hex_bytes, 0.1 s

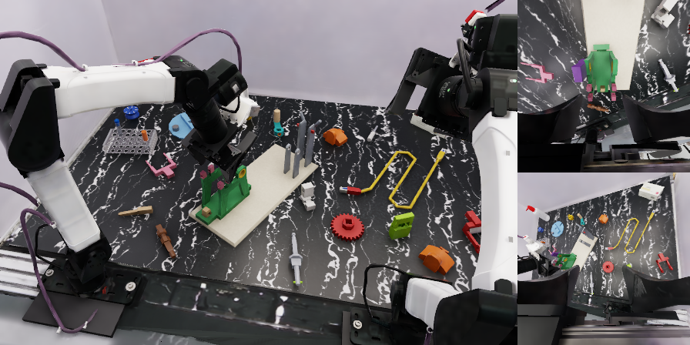R 271 386 549, -3 52 85, 94 30 -15, 89. L -90 575 623, 23 93 29, 77 1 -64, 83. Camera 716, 0 69 72, 100 0 0

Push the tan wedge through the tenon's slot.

8008008008008008000108097B27DF8117FA72411D
